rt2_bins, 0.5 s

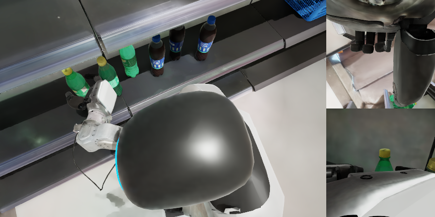R 342 -330 217, 70 -71 -9, -71 -70 1, 67, tips -47 60 198, -47 144 205, -40 77 130, -64 82 125, -80 90 121. L 310 195 156, 84 -52 -15, 54 81 24, 104, tips 6 43 197, 11 170 209, 21 89 128, 40 92 130, 61 100 128. Camera 114 28 785, -6 -38 -92, -99 14 0

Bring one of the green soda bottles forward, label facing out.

0 146 102 135 128 128 126 90 128 128 128 128 128 128 128 128 128 128 128 128 128 128 128 128 128 128 128 128 128 0 128 128 128 128 128 128 128 128 128 128 128 128 128 128 128
